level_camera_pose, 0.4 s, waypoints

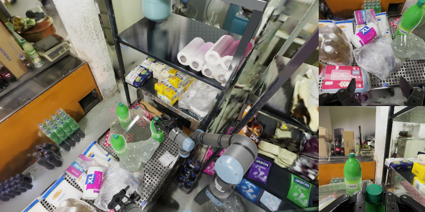R -26 1001 628, -67 15 72, 73 0 68, 31. L -174 923 98, -38 87 32, 66 1 76, 88. Camera 1341, 0 81 59, 100 0 0
R493750407433515572573500568031 L456731274462587532566501576088

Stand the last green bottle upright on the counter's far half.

R466748412433514573573500568000
